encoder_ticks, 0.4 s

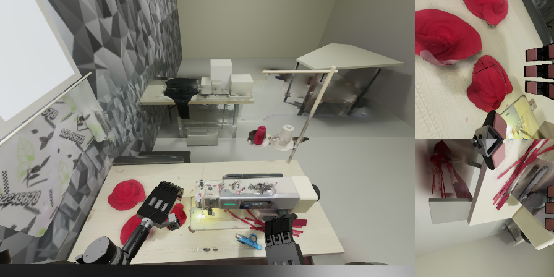R joints 56 -100 -92 -79 -7 -49 -50, 288 -293 106, 61 29 -73, 67 -69 29, 106, tips -33 87 165, 41 198 217, 36 224 192, 33 245 163. L joints 58 70 157 103 38 -50 114, 455 167 95, 18 -81 -56, -87 -40 29, 87, tips -28 -95 161, 0 -186 191, -5 -210 167, -5 -228 137. Torso joints 14. Base. Camera 107 0 884, 73 1 -68, 0 -100 -1
2688,906,996,1151,1973,1490,1475,106,-33,87,165,41,198,217,36,224,192,33,245,163,2706,2839,3833,3214,2475,1479,3350,87,-28,-95,161,0,-186,191,-5,-210,167,-5,-228,137,14,0,0,2048

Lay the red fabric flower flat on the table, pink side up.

2688,906,996,1150,1973,1490,1475,106,-33,87,165,41,197,216,36,224,192,33,245,163,2747,2826,3881,3086,2868,1620,3047,79,-28,-95,161,-7,-179,186,-12,-203,162,-13,-221,132,14,0,0,2048
